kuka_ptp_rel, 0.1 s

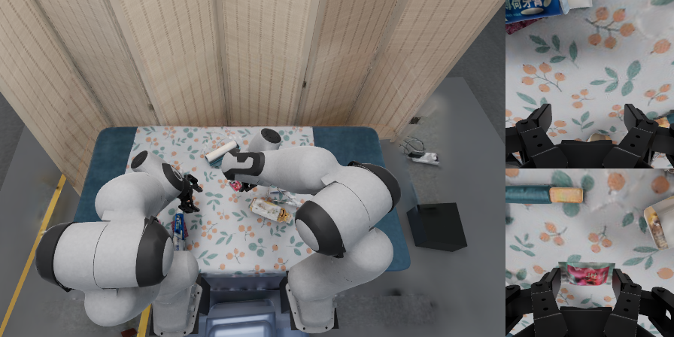R joints 17 -1 14 -148 40 150 5, 382 19 132, -4 35 -94, -80 -57 -18, 53. L joints 10 -17 -14 -166 -46 138 -95, 317 175 117, -4 -42 -91, 100 -8 0, 75. Camera -136 -12 1177, 49 -3 -87, -3 -100 1

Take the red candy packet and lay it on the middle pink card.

R: PTP_REL {A1 1.28, A2 0.65, A3 1.19, A4 -0.42, A5 9.42, A6 0.69, A7 1.83}
R: GRIP(42.8)
L: PTP_REL {A1 -0.24, A2 -0.26, A3 -0.10, A4 -0.20, A5 -0.87, A6 0.18, A7 -0.81}
